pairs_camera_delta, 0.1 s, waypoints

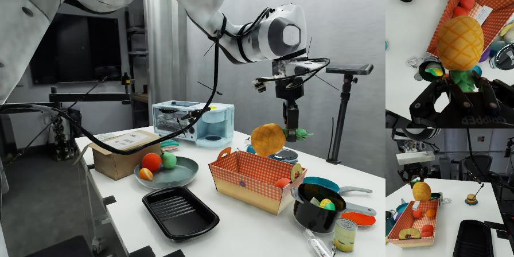R 286 22 703, 11 97 23, 26 -25 93, 48. Camera 421, -2 -97 -25

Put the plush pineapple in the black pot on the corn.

position x=+36 y=+14 z=-40 rotation rx=+0.1 ry=+0.4 rz=+0.1 grip=-40
